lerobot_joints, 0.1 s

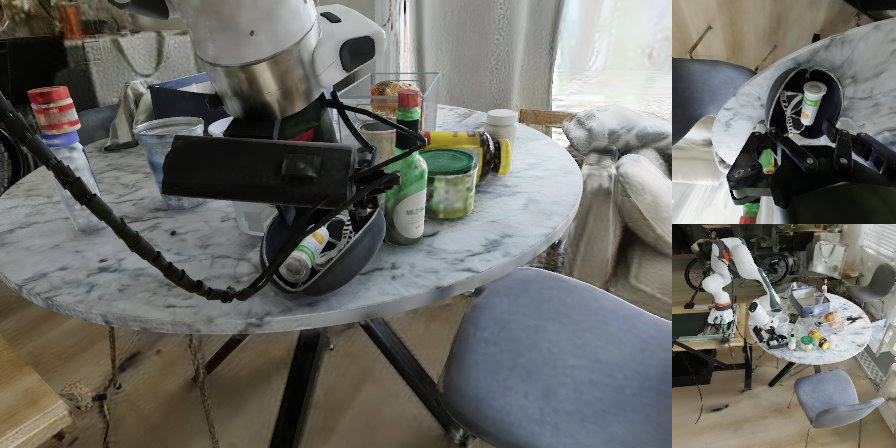R joints -36 22 -12 -129 61 148 -120, 409 -383 54, 41 13 -90, -32 95 -1, 72. Camera 98 -650 262, 69 56 -46, 60 -80 -6
{"j1.pos": -35.5, "j2.pos": 22.2, "j3.pos": -12.0, "j4.pos": -128.7, "j5.pos": 61.4, "j6.pos": 147.9, "j7.pos": -119.8, "grip.pos": 86}

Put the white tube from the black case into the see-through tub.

{"j1.pos": -35.8, "j2.pos": 19.2, "j3.pos": -12.6, "j4.pos": -132.9, "j5.pos": 60.1, "j6.pos": 147.8, "j7.pos": -120.4, "grip.pos": 47}
